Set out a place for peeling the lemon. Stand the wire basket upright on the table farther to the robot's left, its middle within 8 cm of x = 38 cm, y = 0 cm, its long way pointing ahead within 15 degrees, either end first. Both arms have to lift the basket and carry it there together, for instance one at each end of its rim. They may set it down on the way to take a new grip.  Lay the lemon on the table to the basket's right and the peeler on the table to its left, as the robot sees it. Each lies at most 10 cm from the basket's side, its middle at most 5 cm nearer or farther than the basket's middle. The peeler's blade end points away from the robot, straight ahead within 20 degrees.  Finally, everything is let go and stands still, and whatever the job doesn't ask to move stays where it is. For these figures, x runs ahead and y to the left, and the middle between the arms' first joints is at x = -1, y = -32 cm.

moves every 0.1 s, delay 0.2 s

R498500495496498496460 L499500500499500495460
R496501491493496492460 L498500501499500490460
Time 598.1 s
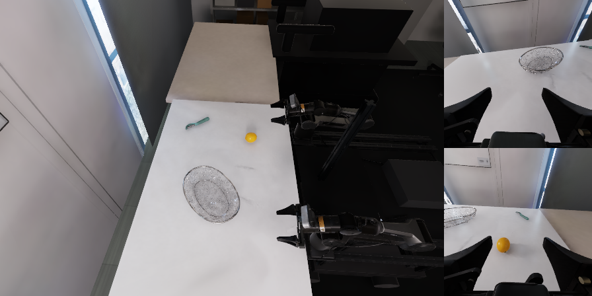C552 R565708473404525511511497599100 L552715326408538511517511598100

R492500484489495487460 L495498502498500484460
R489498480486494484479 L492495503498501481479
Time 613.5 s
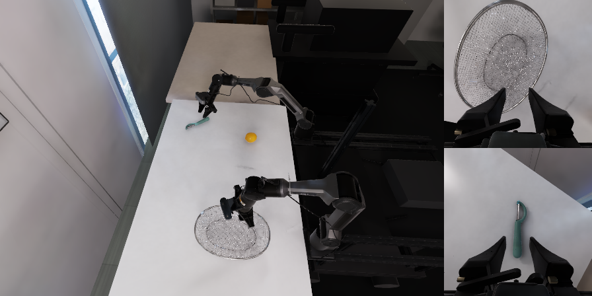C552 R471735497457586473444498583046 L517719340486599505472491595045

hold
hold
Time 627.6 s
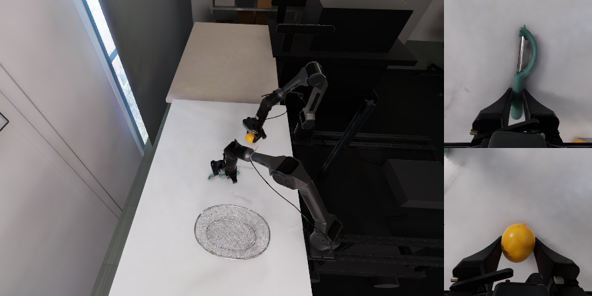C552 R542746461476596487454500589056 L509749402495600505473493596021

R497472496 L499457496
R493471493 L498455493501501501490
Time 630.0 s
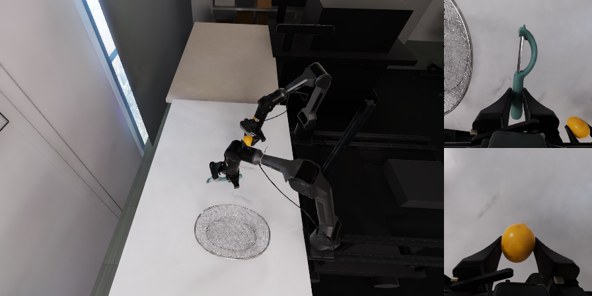C552 R536733443476596486451500587056 L509723379495600506476493597021

R485502450501497499490 L502503429501505500490
R485503451501497499490 L502504430501505501490
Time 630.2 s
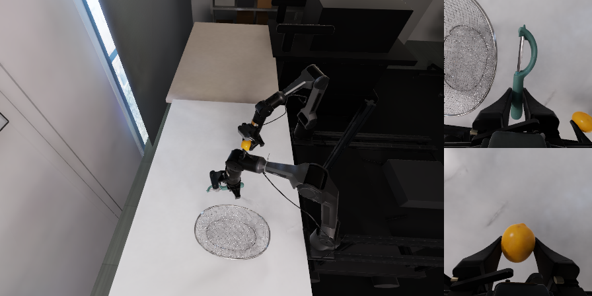C552 R532732432477596485449501586056 L510721364497600507479493597021

R484504451501497499490 L502504429501505501490
R484505451501496499490 L502503430500506501490
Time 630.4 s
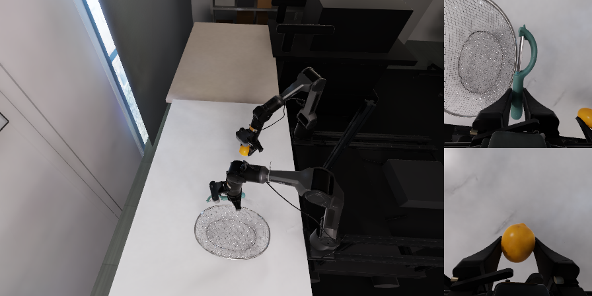C552 R530732425477596485447500585056 L510721355497600507481492598021

R484505450501496499490 L502503430500506500490
R484505450501496498490 L502503430500506500490
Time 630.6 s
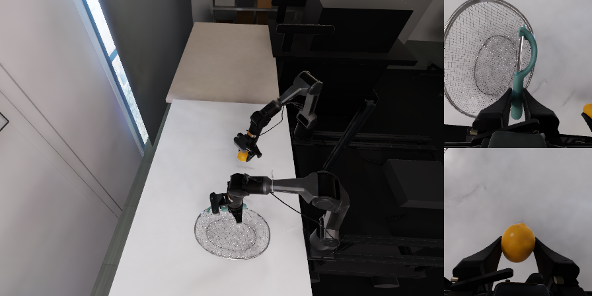C552 R527732417477596485445500584056 L511721343497600508483492598021

R484505450501497499490 L503504429501506500490
R484505451501497499490 L505504430501506499490
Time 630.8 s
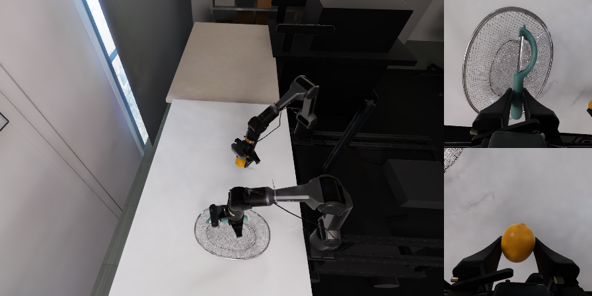C552 R523733406478596484442500582056 L510721327496600508486491599021

R485505452501497499490 L506505430501506499490
R485505453501497499490 L505505430501505498490
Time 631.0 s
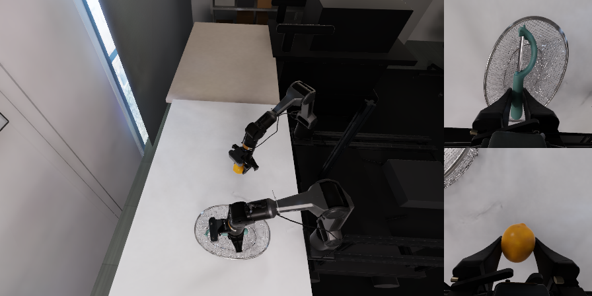C552 R521733399478596484441500581056 L510720318495599509488491599021

R486506457 L503512432501505498490
R487508460501498499490 L503519434501505498490
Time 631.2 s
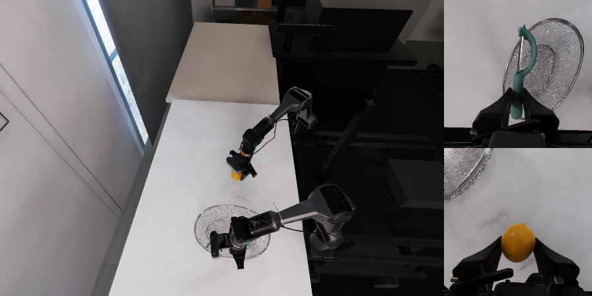C552 R518733390479596484439500580056 L511720306495599509491490599021

R489513467 L503536451501505498490
R491518472501498499490 L502550466501504498490
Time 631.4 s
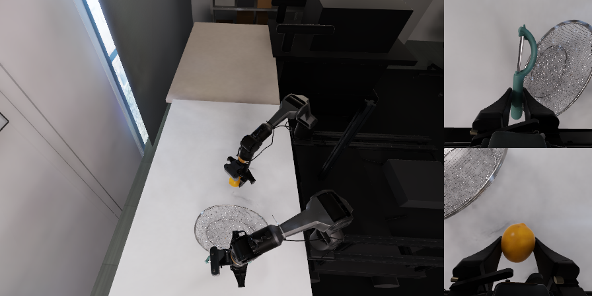C552 R516734382479596483438500578056 L511721294495599509493490599021

R493523481 L500555483501503499490
R495526488 L499556494
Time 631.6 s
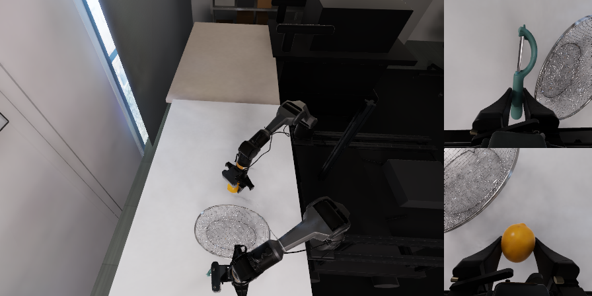C552 R514736376480596483437501578056 L513726286497599510495490599021

R497524494 L500549500
R498522497 L500542501
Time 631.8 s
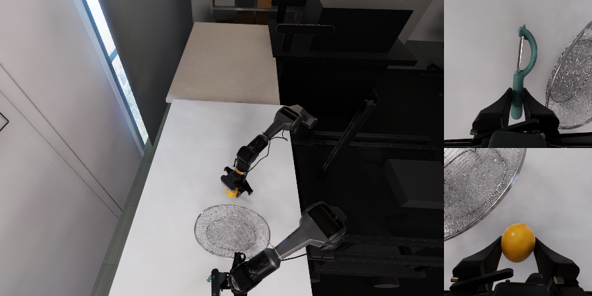C552 R513739373481597483436501577056 L513734283497599510497490599021

R496516498 L500533501
R496513498 L501528502
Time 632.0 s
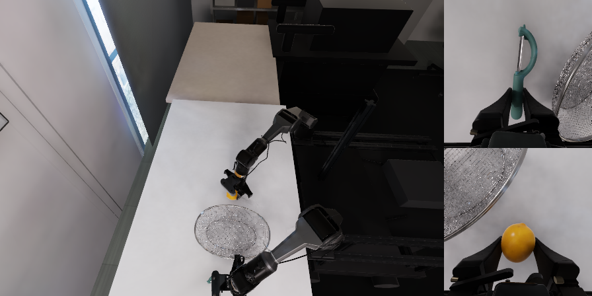C552 R514743372482597485436500577056 L512741283497599511498489599021

R498511499 L501519502
R498509500 L502514503
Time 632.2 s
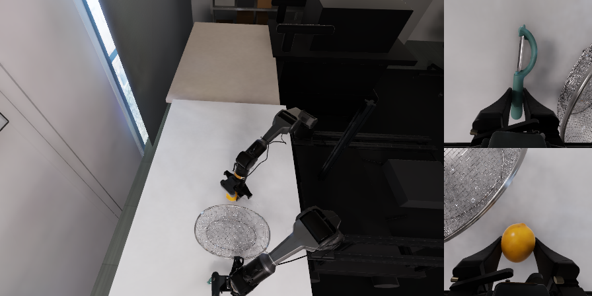C552 R513745372481597484436500577056 L512745283497599511498489599021

R499508501 L502510503
R499507501 L502510503
